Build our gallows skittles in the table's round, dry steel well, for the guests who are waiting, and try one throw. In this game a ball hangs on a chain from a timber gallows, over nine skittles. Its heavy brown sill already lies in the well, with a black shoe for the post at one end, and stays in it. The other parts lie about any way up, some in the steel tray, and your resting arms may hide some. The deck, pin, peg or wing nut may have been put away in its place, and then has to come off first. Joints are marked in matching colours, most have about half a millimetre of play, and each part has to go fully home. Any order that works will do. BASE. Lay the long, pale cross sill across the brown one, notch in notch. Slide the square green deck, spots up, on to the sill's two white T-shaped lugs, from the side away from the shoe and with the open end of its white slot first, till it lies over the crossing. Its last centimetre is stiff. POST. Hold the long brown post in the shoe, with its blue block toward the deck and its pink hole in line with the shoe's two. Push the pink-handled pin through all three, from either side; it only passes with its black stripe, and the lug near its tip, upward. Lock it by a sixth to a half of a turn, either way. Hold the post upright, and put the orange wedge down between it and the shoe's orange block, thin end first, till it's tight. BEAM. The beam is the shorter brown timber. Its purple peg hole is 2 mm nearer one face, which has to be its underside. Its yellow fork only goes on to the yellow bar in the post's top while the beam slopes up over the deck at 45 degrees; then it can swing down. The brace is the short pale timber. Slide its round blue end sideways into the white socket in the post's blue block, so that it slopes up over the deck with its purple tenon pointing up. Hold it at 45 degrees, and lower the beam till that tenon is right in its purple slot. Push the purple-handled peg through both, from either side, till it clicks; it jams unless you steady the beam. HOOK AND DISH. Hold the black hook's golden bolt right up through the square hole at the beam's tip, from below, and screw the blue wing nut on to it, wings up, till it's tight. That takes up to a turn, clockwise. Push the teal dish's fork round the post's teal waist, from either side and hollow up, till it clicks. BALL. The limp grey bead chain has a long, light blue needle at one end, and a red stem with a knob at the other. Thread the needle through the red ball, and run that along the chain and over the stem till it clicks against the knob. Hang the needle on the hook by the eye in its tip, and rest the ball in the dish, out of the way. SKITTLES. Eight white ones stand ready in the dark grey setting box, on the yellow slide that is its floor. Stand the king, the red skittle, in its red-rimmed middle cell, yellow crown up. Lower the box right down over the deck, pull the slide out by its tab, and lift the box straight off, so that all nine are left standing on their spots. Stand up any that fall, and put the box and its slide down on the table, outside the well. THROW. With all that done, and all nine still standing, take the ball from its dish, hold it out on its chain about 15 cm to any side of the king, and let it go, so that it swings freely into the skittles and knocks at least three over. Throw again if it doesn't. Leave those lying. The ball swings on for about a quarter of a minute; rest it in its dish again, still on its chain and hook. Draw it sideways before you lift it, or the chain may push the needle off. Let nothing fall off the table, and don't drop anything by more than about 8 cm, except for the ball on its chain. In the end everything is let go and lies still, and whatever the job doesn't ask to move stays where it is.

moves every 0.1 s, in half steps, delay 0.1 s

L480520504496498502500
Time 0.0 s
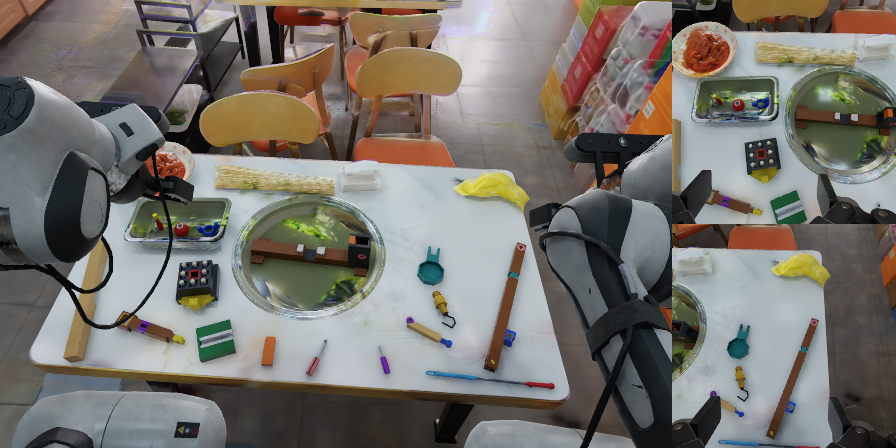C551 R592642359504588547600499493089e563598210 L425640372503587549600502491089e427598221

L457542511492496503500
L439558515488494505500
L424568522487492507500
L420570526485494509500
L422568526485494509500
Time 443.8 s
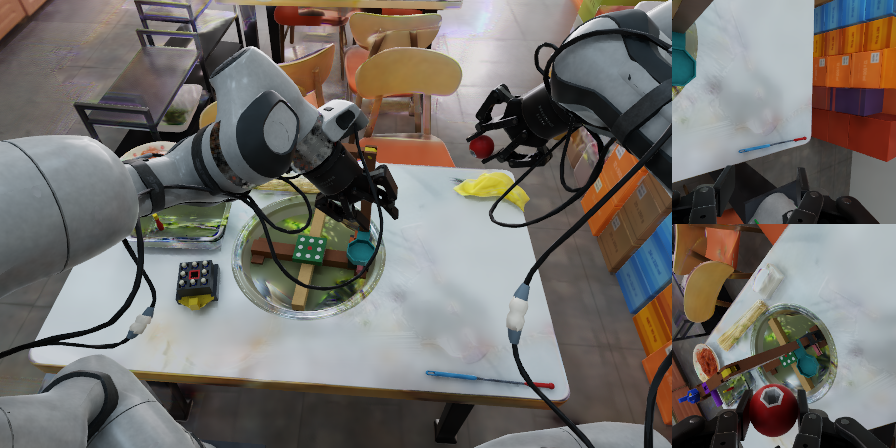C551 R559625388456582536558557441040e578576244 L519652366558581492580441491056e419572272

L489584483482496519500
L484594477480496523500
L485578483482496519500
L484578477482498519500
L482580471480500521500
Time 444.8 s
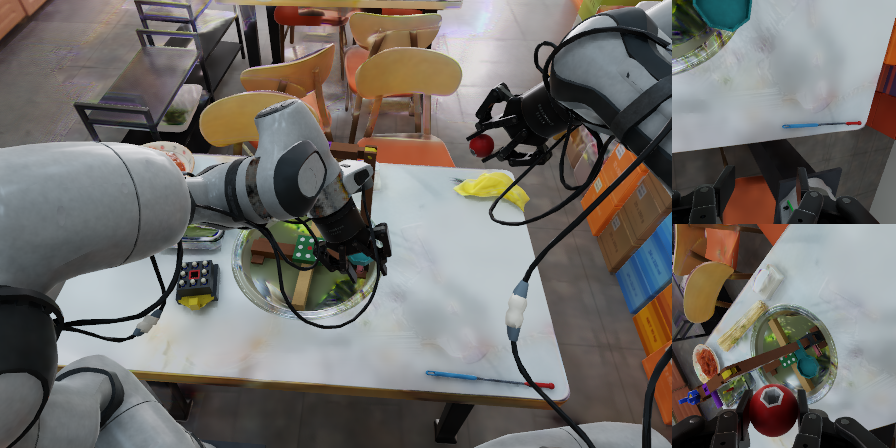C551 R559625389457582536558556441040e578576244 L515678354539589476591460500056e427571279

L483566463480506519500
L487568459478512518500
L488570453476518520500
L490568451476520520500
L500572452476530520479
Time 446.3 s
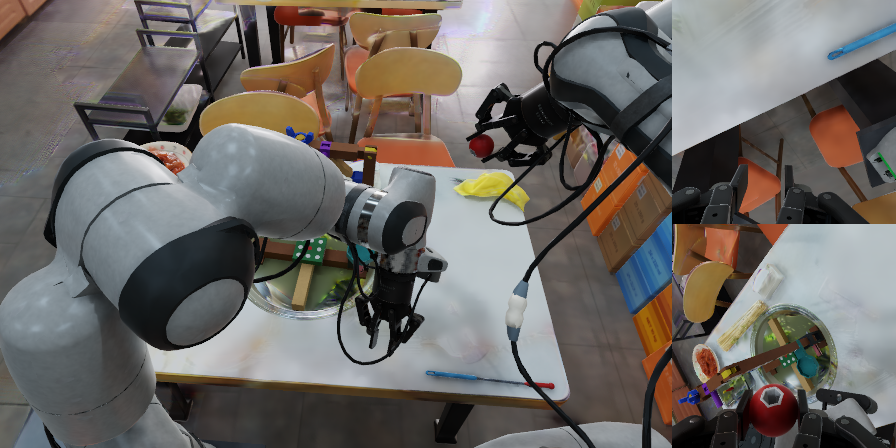C551 R559625389456583536558556441040e578576244 L523709334484584449580481444035e460581307

L576538504488560501500
L582536504490560501500
L584536505492558501500
L588532505494558502500
L590530505494558502500
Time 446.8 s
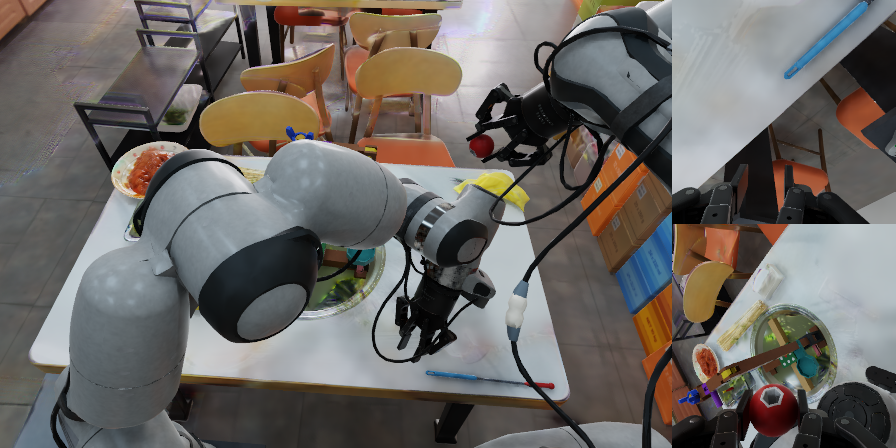C551 R559625389456583536558556441040e578576244 L538714334466585459555483418035e474590312

L592528503496558502500
L594526503498556504500
L596522502500554504500
L598520500502554504500
L572518500500540504500
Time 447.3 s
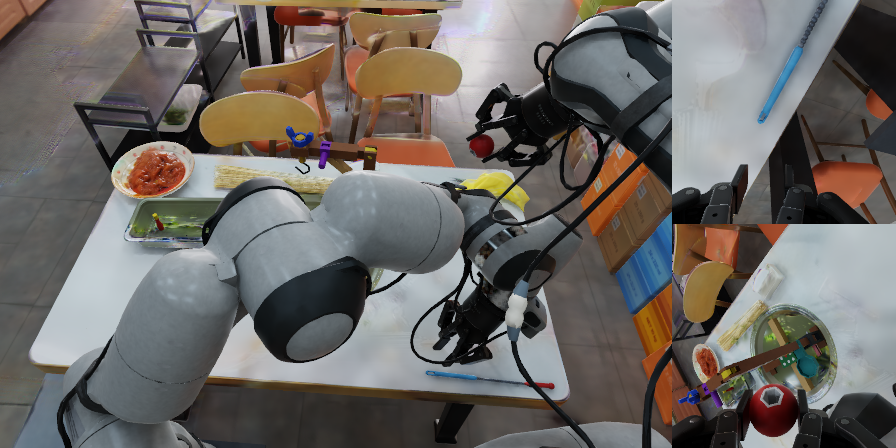C551 R559625389456583536558556441040e578576244 L555716334455587479524489404035e487601312

L570514498502538504500
L570512498502538506500
L558510501502532506500
L559510495502532506500
L553514492504530506500
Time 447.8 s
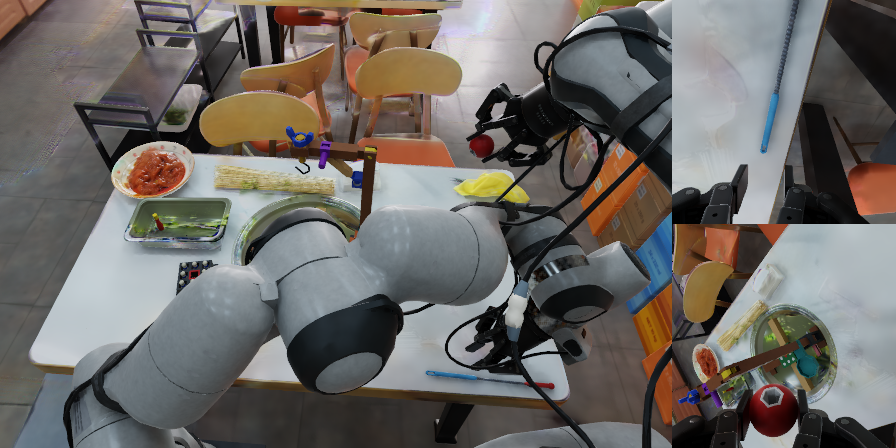C551 R559625389456583536558556441040e578576244 L569715332452588496502497400035e495609307

L547514494504528506500
L539514495502524506500
L520524500498516506500
L504532504493510508500
L491538509491506507500
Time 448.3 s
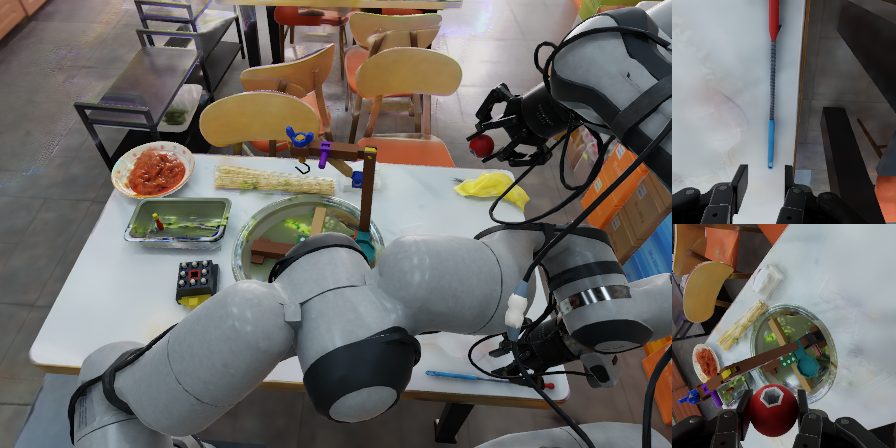C551 R559625389456583536558556441040e578576244 L577715330453588508490504401035e500614303

L487540513491504507500
L489540511491504507500
L491540511492504505500
L493538511492504505500
L493534511492502503500
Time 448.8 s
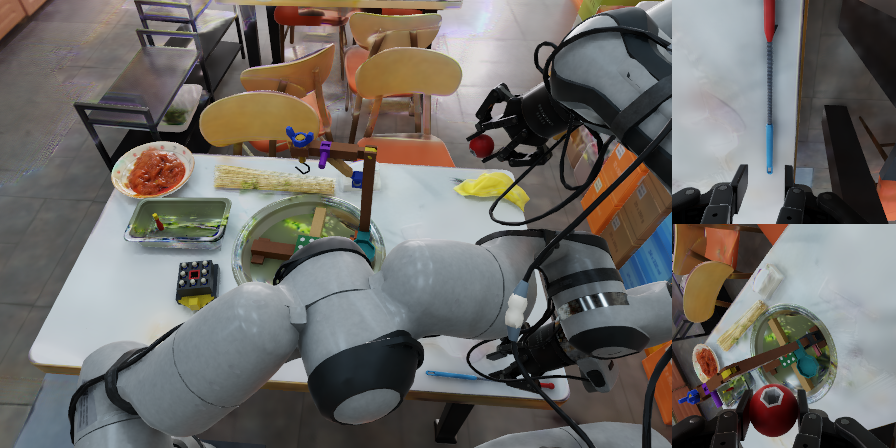C551 R559625389456583536558556441040e578576244 L577719330451587508489503401035e501616303

L493528511492502503500
L493524511492502503500
L493522509492502503500
L493522509492502503500
L493520509492502503500
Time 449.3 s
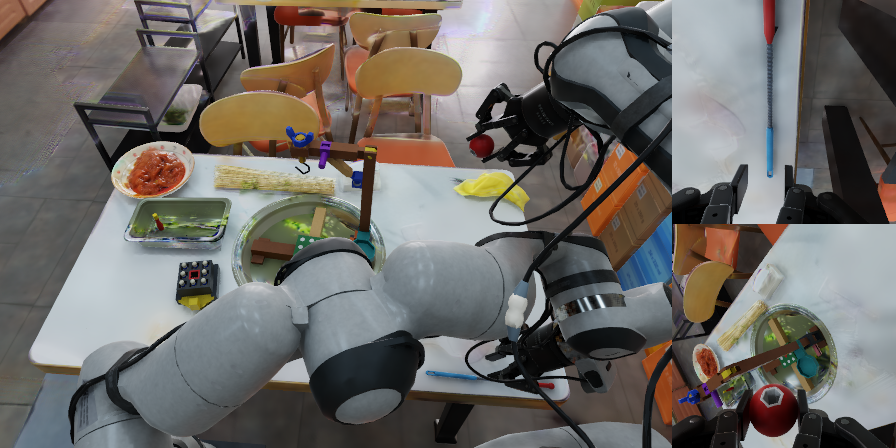C551 R559625389456582536558556441040e578576244 L576720331451587508489503401035e501617304

L498516506494502504500
L500508500
L500500494
L501494490
L499490490
